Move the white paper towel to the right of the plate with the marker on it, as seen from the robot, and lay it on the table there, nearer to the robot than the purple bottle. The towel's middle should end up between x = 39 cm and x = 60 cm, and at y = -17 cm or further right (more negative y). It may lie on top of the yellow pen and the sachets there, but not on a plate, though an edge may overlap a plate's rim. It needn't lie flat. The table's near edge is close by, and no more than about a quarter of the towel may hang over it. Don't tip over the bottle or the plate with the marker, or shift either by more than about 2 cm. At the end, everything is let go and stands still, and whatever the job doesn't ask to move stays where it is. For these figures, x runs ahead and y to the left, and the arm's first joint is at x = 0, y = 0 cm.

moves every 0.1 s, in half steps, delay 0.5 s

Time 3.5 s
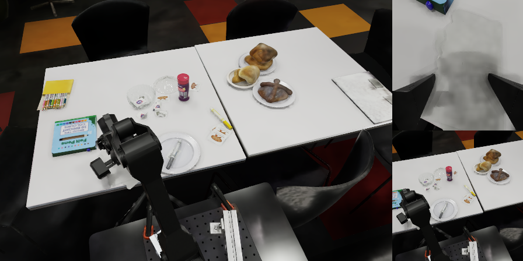C550 R430709393472592528574502567087

R509520489
R507518489
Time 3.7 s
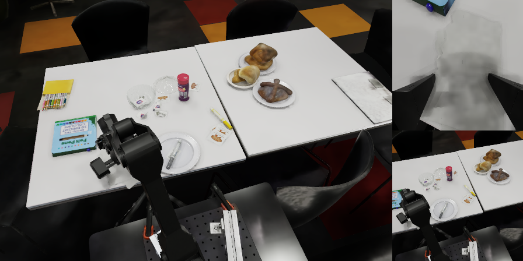C550 R429709393471591529574502567087

R509520489
R509520489
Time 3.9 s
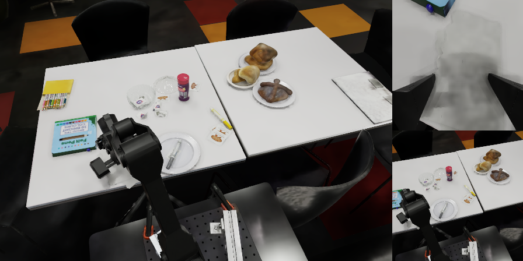C550 R429709394471591529574502567087

R508518491497500497460
R509520489496500495460
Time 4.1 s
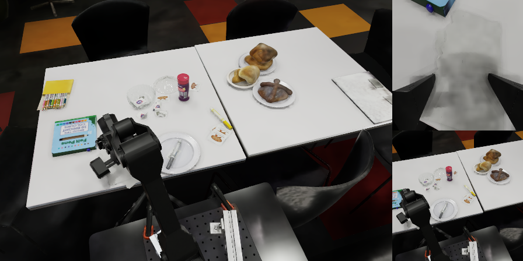C550 R429709394471591529574502567087

R513520487496498495460
R516518491496498495460
R511514490496500495470
R509514489494502496483
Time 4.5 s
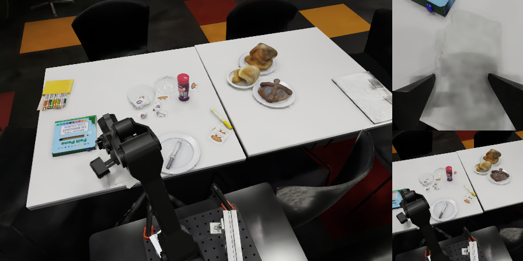C550 R429709394471591529574502567080

R509516489494500496500
R507516489
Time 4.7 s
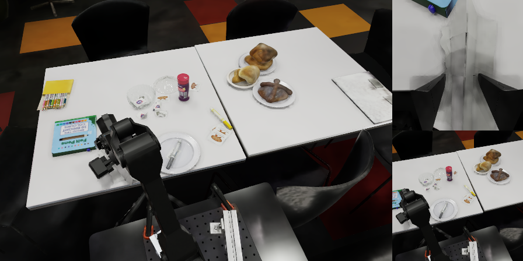C550 R428709393471591529574503567042

R509516489
R507514489
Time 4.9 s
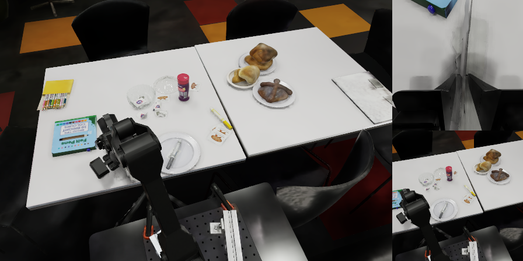C550 R429709394471591529573502568011

R506516487
R507516489
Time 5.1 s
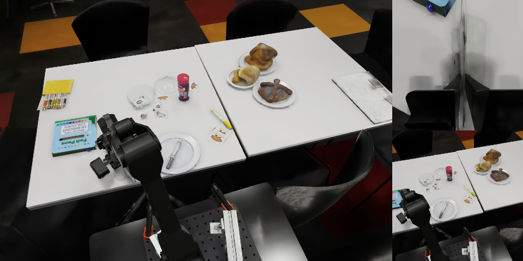C550 R429709394471591529574501568003

R509516489
R507514489
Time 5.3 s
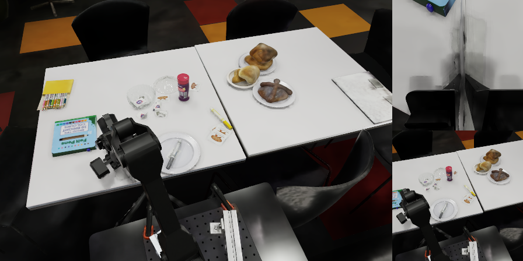C550 R429709394471591529574501568003

R506516487
R507516489
R509516489
R507514489
R506516487
R507516489
R509498489495504497498
R510478491495508497498
R525444498497516497498
R538408513499524498498
R566404535503528501498
R593424545500528500498
R612452551500530500498
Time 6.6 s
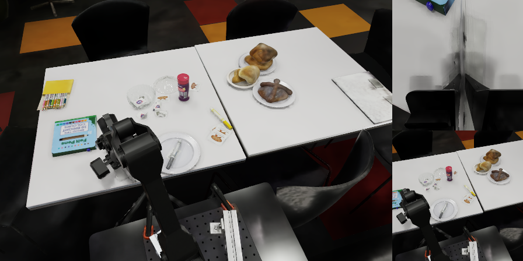C550 R430709392473592527574502567003

R615464555502528499498
R619480555500528500498
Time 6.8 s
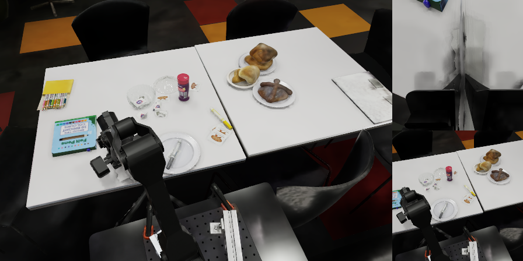C550 R433703392476593527578502562003

R620484557500528500498
R622492557501528502498
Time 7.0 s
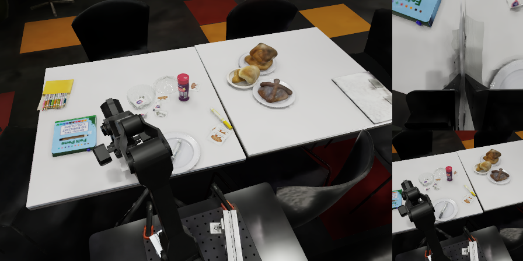C550 R440694396479593530585502553003

R621496555501528502498
R621500553500528500498
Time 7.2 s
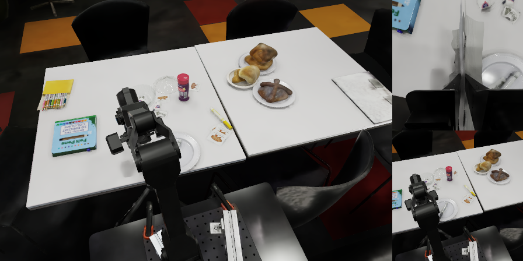C550 R452689401483593532590501544003

R623502552502528499498
R624508550502528499498
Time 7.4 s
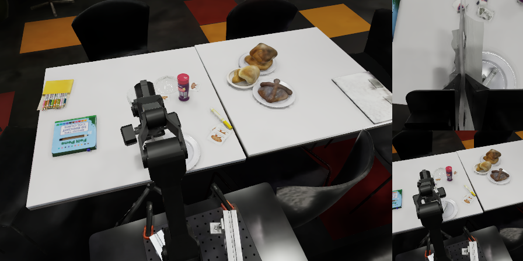C550 R464687407486593534594501535003

R623510548500528500498
R625516545500530500498
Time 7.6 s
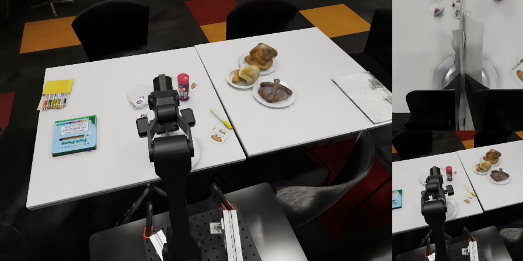C550 R476686413489593535597502526003

R626518543500530500498
R624528537501528502498
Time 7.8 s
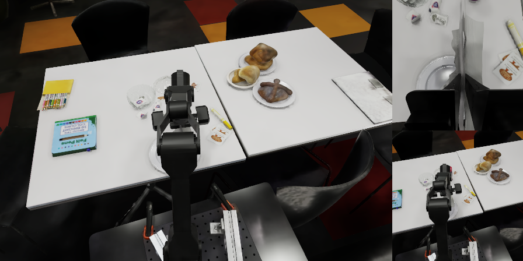C550 R488687418492593537599502516003

R625532534501528502498
R622542525500528500498
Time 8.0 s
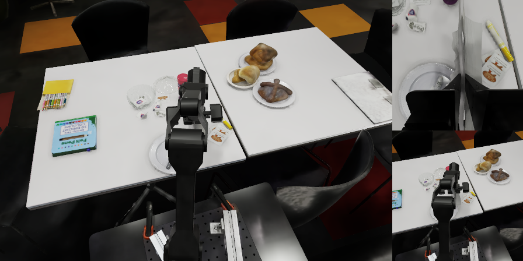C550 R501688423496593538600502506003

R618550518500528500498
R595556508500524500498
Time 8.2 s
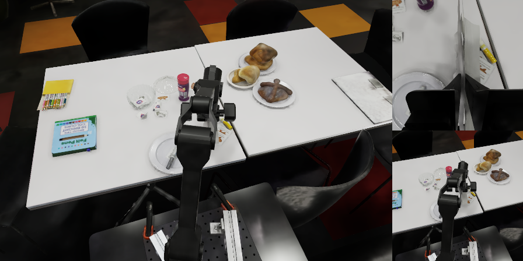C550 R513690428499593538600502496003

R577554502502520499498
R551540500502514499498
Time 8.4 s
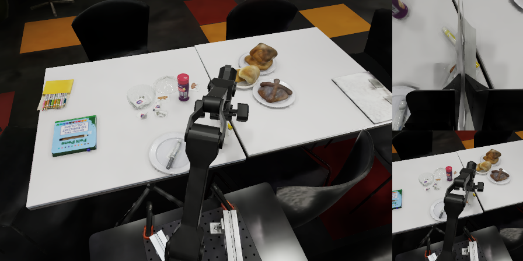C550 R526693431503593538599502486003

R530528501500510500498
R513512500
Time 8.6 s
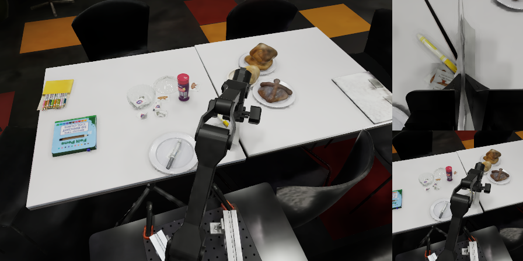C550 R538697434506593537597503477003

R504504501
hold
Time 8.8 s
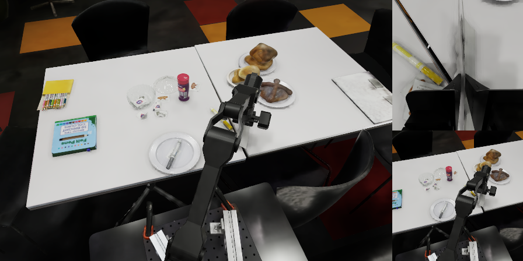C550 R547703434509593537595503469003

hold
R498500501500500500540
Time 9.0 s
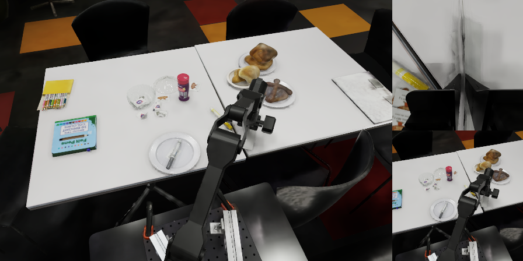C550 R552707434511592537593503465003

R498500501500500500540
R500500500500500500540
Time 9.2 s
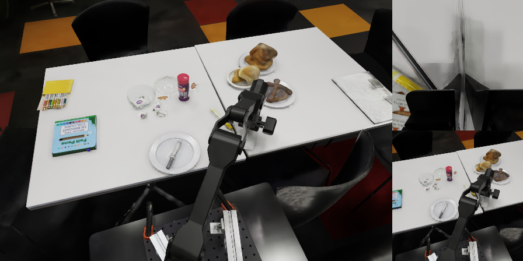C550 R553708434512592536593503463003

R500500500500500500528
R500500500500500500510
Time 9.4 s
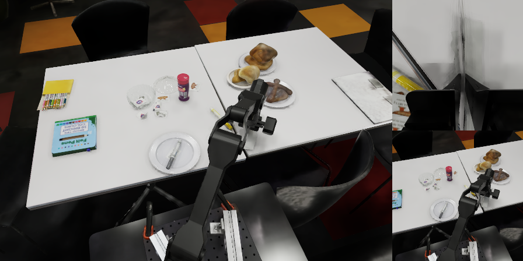C550 R553708434512592536593503463003

R500500500500500500506
hold
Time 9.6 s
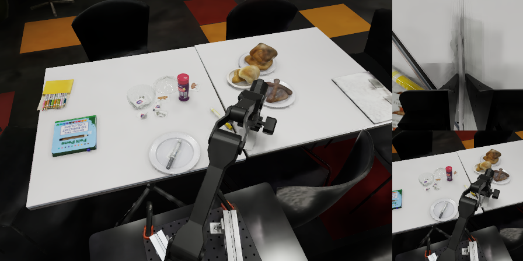C550 R553708434512592536593503463021

hold
hold
